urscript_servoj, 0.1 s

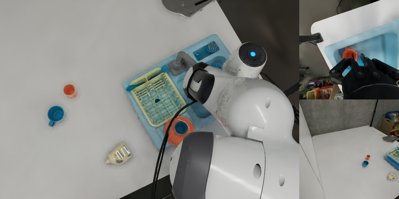R joints -36 42 -6 -116 9 158 -31, 426 -395 81, 0 -1 -100, 28 96 -1, 32. Camera 284 -49 1097, 22 -11 -97, -45 -89 0
servoj([-0.6266, 0.7260, -0.1076, -2.0332, 0.1591, 2.7542, -0.5418])
rq_move(161)

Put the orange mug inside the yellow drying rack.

servoj([-0.6269, 0.7188, -0.1074, -2.0406, 0.1588, 2.7515, -0.5462])
rq_move(162)
